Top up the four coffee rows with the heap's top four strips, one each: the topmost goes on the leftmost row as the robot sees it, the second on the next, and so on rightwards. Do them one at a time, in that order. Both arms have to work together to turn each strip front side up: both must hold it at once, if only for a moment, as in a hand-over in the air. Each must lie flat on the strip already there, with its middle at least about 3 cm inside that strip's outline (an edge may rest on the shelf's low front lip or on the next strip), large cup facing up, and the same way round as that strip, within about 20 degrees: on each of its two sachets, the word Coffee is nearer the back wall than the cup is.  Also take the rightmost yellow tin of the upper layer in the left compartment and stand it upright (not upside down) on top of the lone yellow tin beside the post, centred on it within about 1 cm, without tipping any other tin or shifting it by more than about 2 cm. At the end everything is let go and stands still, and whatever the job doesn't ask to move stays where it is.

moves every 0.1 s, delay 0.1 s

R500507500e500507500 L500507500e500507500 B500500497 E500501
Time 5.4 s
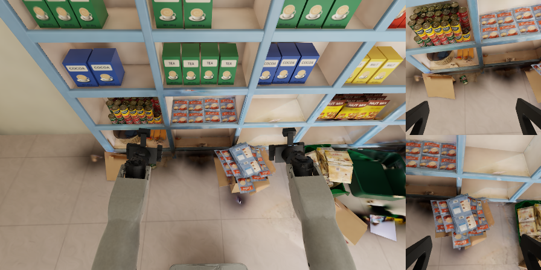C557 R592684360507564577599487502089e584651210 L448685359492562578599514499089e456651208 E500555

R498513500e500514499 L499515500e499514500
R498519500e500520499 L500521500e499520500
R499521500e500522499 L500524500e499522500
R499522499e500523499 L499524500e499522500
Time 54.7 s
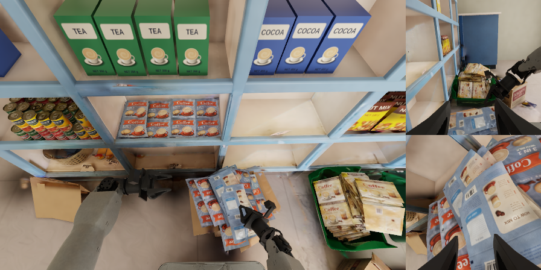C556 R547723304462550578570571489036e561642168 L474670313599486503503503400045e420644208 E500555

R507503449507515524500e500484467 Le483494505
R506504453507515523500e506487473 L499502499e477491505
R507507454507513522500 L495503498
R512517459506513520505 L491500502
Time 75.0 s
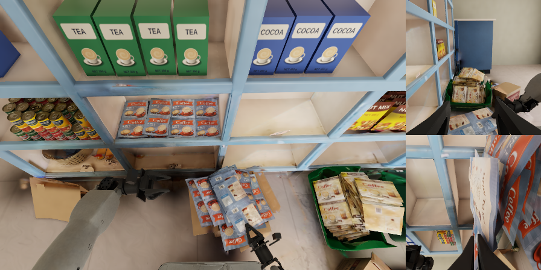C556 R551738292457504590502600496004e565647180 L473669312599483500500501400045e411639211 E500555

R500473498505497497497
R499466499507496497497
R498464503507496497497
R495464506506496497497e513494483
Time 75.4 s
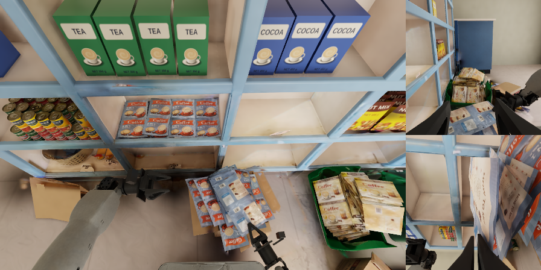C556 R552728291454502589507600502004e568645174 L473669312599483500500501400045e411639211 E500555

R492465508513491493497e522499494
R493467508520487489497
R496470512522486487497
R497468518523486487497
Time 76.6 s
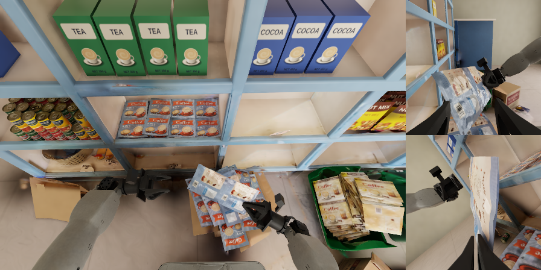C556 R540692303410482539524554581004e595646189 L473669312599483500500501400045e411639211 E500555

R490464518524485488497
R490464518523485488497
R491467517521487489497
R492470515519488490497
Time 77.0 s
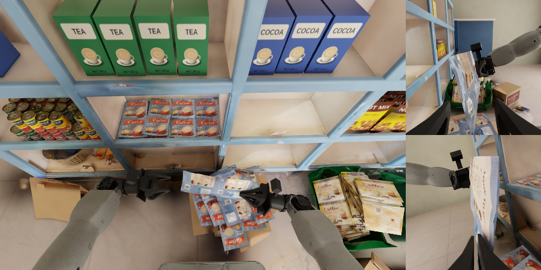C556 R536680308402490515512523597004e602645200 L473669312599483500500501400045e411639211 E500555

R493475512516490492497
R493478510514491493497
R496486506508495496497
R498493503503498499497
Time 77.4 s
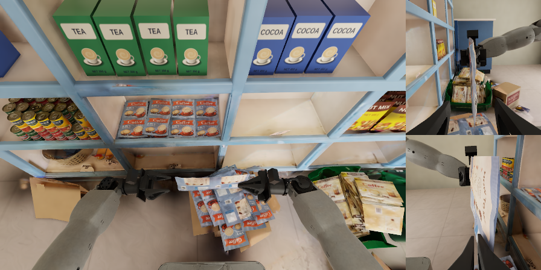C556 R533671313400500501501502600004e607644208 L473669312599483500500501400045e411639211 E500555

hold
hold
hold
L507501500
L513501501
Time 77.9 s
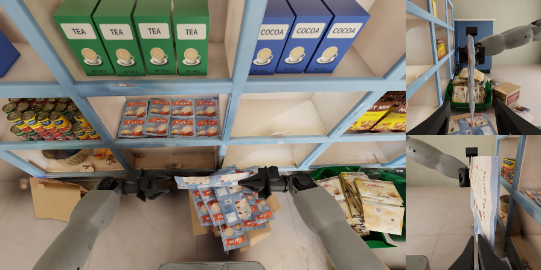C556 R533670313400501500500500600004e607644209 L473669312599483500500501400045e411639211 E500555

L520501500
L526499500e500501504
L529499500e501502505
L526499499500501499500
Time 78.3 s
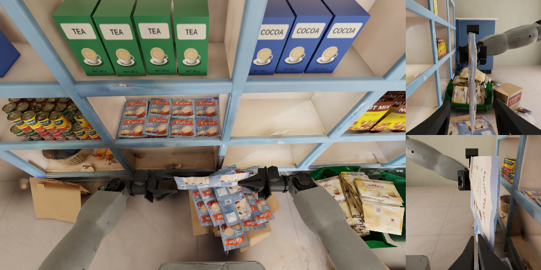C556 R533670313400501500500500600004e607644209 L482671311599483501501499400045e412640211 E500555

L512497505501499499460
L506498503501500499460
L503500501500501500469
L502500500500501500490
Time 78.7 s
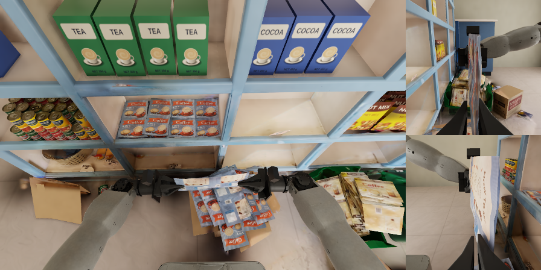C556 R533670313400501499499500600004e607644209 L486670312598482501501500400007e413640212 E500555

R500501502
R500502501
R500502501
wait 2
R501502501500500500533
R500502500500500500533
R500501499500499500524
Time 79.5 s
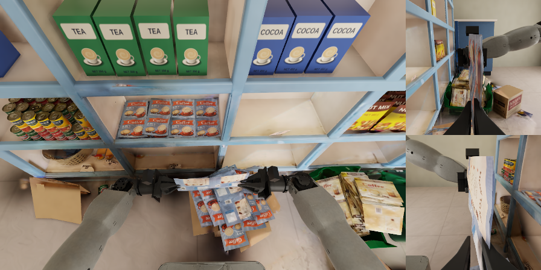C556 R533670313400500500500500600020e607644209 L486670312598483500500500400003e413640212 E500555

R500501498500499500506 L500501502
L499500502
R500502499 L499500502
L499501502
R510501499 L499501501
R520501499
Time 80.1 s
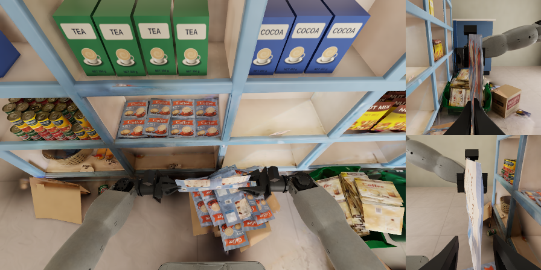C556 R533669313400500500500500600035e608644209 L487670311598482500500500400003e413640212 E500555

R531505501 L499501502506493501498
R538508503500499499500 L499501502512488503498e495499482
R526519506494507492500e520492495 L499501498517483503498e499500471
R512527511490516485500e517493484 L500506492519481504498
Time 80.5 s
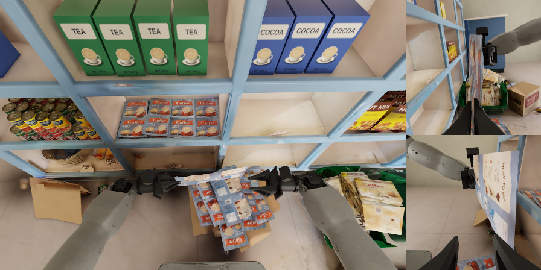C556 R544671314400501501501501600035e612642209 L486668315598484511513513402003e413640209 E500555

R499531509488519482500 L500507491520480505498
R492537505486519482500 L503505492519481504498
R487538506486520483500 L506504493518481507498e546513456
R484535508487520484500 L506505495517480510498e557513455
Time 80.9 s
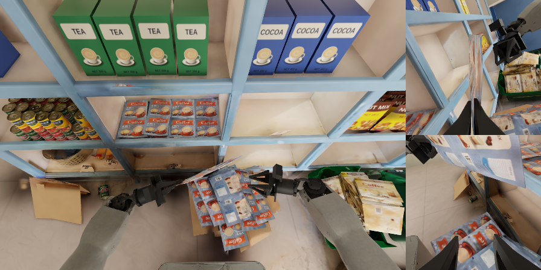C556 R545684320408529526531514594035e614641203 L484670315593487534537541417003e420642194 E500555

R484534510487520483500 L504504498519477512498e567512456
R484535510487520483500 L504504497520476513498e576510458
R484533511487521483500 L503505498521475514498e584507462
R484533512487521484500 L501505500522473515498e590503467
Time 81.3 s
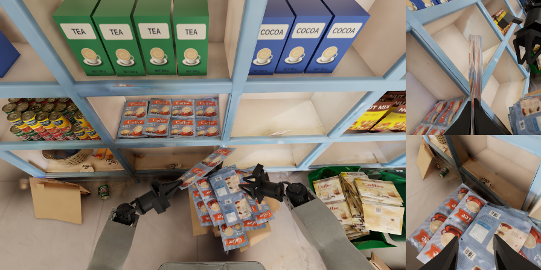C556 R541699325431558543562517577035e605644199 L484672316584491554547563438003e438645183 E500555

R482532512487520484496 L501506502521471520498e590499469
R482533513487521484500 L501508502519469524498e584494469
R484529515489519485500 L500508504518468528498e572491470
R484527513489518486500 L498509506517466530498e557489472
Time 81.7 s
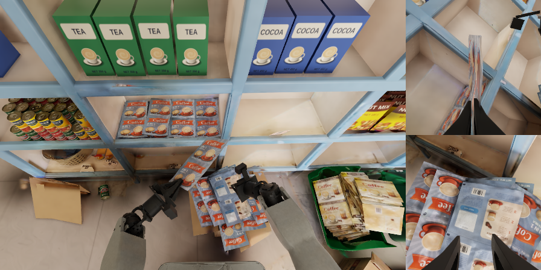C556 R537713328461580546584510553032e586649200 L483673318569493572547580462003e458646175 E500555

R485524512491516488500 L496510512517465533498e543491478
R486520511492514490500e446503517 L496508517517466534498e531494486
R490511507495507495500 L497510534512469533498e521502507
R493502504 L498513550506473530498e513510527
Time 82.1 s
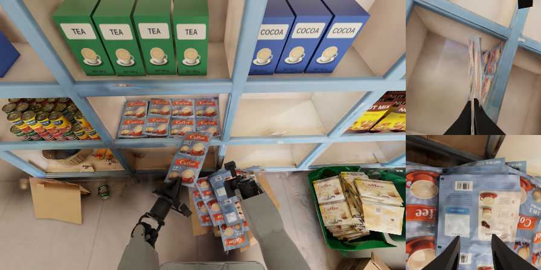C556 R532722331485590541594500534031e567651205 L481679322542502591527595486003e469644172 E500555

R502500502 L498511563503479524498
R507502501 L497507568502485517498
R504501501 L499506567501493508498e488517560
L502509563e475515561
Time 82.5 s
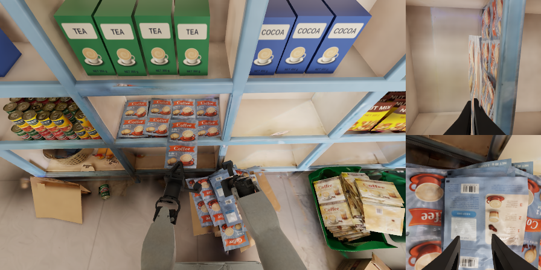C556 R531723332485590540594501533031e564651207 L480684344514508599502600492003e473648186 E500555

L498512562e473511563
L488514565e482507566
L495511567500499501498e488503570
L500509569e492499573
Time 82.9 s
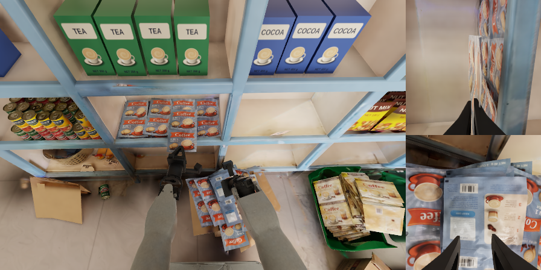C556 R531723332485590541594501533031e564651207 L479690364514509599501600490003e467651207 E500555

L500507564e495496568
L498508557500500501498e495493563
L497508543e495493548
L496508529499500502498e496494534
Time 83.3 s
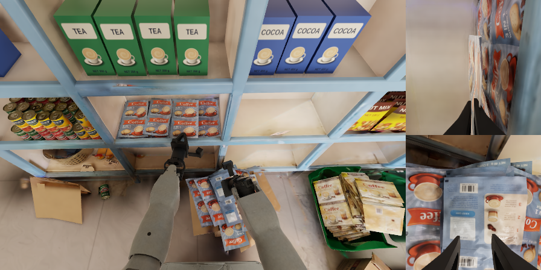C556 R531723332485590540594501533031e564651207 L480693384514510598502599490003e465650228 E500555

L497507520499500502498
Re506501501 L499510514498501501498
Re506501501 L500508508
R501502500 L500503503
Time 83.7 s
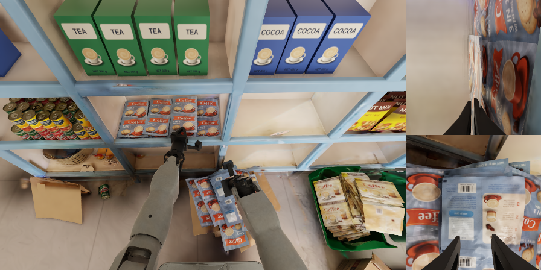C556 R532723332486590541594500533031e565651207 L479696392514512598501599488003e464648238 E500555

R499501500
R498501500
R499501500
R499501500
hold
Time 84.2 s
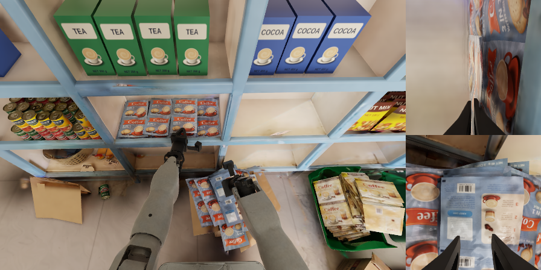C556 R532723332486590541594500533031e566651207 L479697392514513598501599487003e464647239 E500555

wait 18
R498507508 L497501502
R497512516 L494500505
R494517526501501500500 L493500505495499500514
R492519531 L495502503489499500507
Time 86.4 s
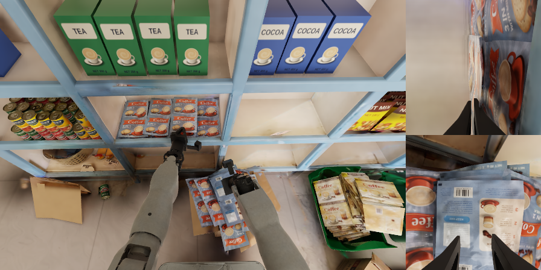C556 R533726336486590541594499533031e565651212 L478697393515514598500599486004e464647239 E500555

R488520533 L498503500486499499515
R489519535 L499505498484499499509
R490519535 L499505494486500499512e491503495
R490519535 L500504491490500499508e489503493
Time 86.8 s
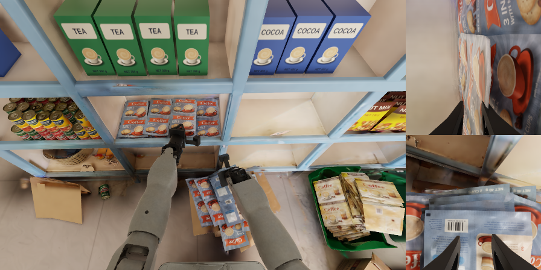C556 R530734348487590541595499533031e561650225 L478696395515532594501595468020e463647239 E500555

R492518523e497495532 L497507485494500501505
R494517511e501497521 L495509480497498501500
R498512502 L498509477
R504514494 L500509477
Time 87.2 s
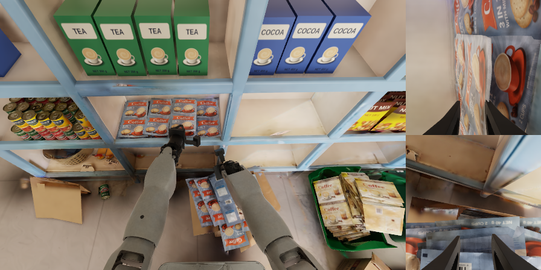C556 R525739357485589543594500533031e559648236 L477695390515536592501593463025e460649234 E500555

R506509489 L500501464498500500512
R505506485 L499494451498500500512
R504505487 L499499461498500500507
R506507484 L497503458496500499511e486504461
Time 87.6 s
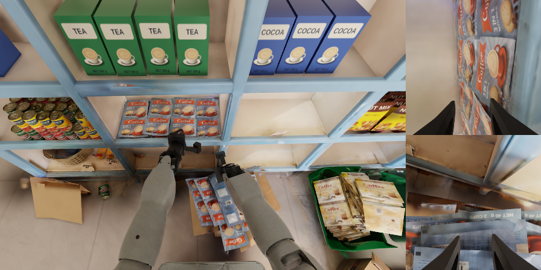C556 R527741354485589543594500533031e560649235 L478690378515536592502593464035e458651222 E500555

R507507480e514505484 L497498452495501497510e482502455
R509508474e516506479 L495487457493507489506
R512508473 L495497462486513481500
R511508473 L493500466484515479500
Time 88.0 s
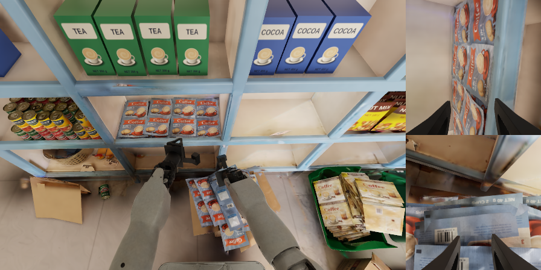C556 R528741349485589543595500533031e564650229 L479687362527541587510589455044e452651208 E500555

R509507473 L493496468485514479500
R507505479 L496492468486515479500
R506503485 L497494466485515479500
R504494492499503502500 L495495466485515479500
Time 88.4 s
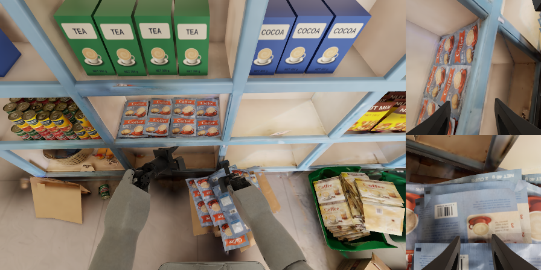C556 R530741342485589543595500533031e567651222 L478683350558543569524572435045e445650204 E500555

R503485495500504505500 L494496465484515479500
R503480489502507511500e507503475 L494495466485515479500
R502478483504509516500 L493497467485515480500
R510489466504512520500 L493496468485515479500e476495505
